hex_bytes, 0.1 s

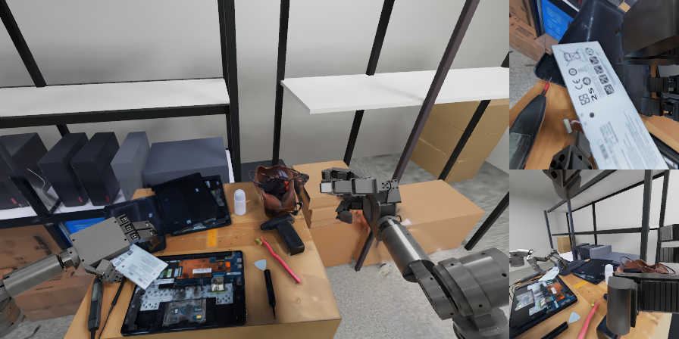R 178 382 450, -96 -1 29, -22 -64 -73, 124, tips -61 -28 152, -102 -168 146, -78 -190 142, -6 -90 64. L -356 612 421, -6 100 8, 36 -5 93, 91, tips -58 63 141, -77 162 130, -58 193 129, -11 105 33. Base. Camera 646, 0 58 81, 100 0 0

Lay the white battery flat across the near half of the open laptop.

80080080080080080000080080080080080080080080080080080080081D80280E8187DE80A4A38008008007FA80C801800800800800800800800800800
